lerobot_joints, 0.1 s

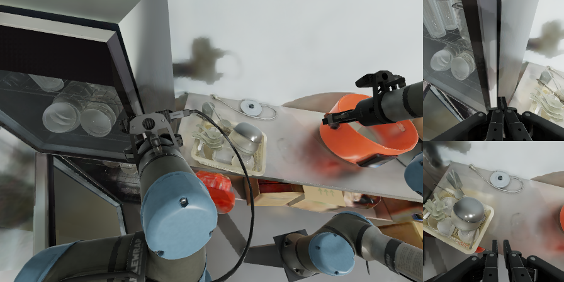R joints -73 -53 -110 -78 83 14, 369 -362 444, 50 1 -87, 1 -100 -1, 12. L joints -93 -47 -125 -46 104 -9, 360 211 465, 80 18 -58, 21 -98 -2, 0. Camera 88 148 838, 53 -20 -82, -20 -97 10
{"right_j1.pos": -73.0, "right_j2.pos": -53.2, "right_j3.pos": -110.4, "right_j4.pos": -78.4, "right_j5.pos": 83.3, "right_j6.pos": 14.3, "right_grip.pos": 14, "left_j1.pos": -93.4, "left_j2.pos": -47.0, "left_j3.pos": -125.2, "left_j4.pos": -45.8, "left_j5.pos": 104.0, "left_j6.pos": -8.7, "left_grip.pos": 0}

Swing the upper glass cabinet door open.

{"right_j1.pos": -73.0, "right_j2.pos": -53.2, "right_j3.pos": -110.4, "right_j4.pos": -78.4, "right_j5.pos": 83.3, "right_j6.pos": 14.3, "right_grip.pos": 14, "left_j1.pos": -96.0, "left_j2.pos": -49.1, "left_j3.pos": -126.1, "left_j4.pos": -40.8, "left_j5.pos": 107.5, "left_j6.pos": -10.5, "left_grip.pos": 0}
